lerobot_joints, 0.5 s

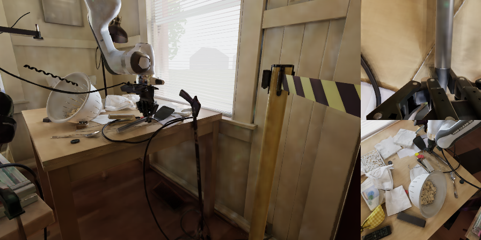R joints -24 41 18 -110 -23 148 12, 613 -51 22, 0 0 -100, 2 100 0, 19. Camera -25 -707 283, 78 56 -28, 58 -81 0
{"j1.pos": -23.7, "j2.pos": 40.7, "j3.pos": 18.3, "j4.pos": -110.3, "j5.pos": -23.0, "j6.pos": 148.0, "j7.pos": 11.6, "grip.pos": 22}

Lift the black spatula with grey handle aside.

{"j1.pos": -23.7, "j2.pos": 40.7, "j3.pos": 18.3, "j4.pos": -110.3, "j5.pos": -23.0, "j6.pos": 148.0, "j7.pos": 11.6, "grip.pos": 51}
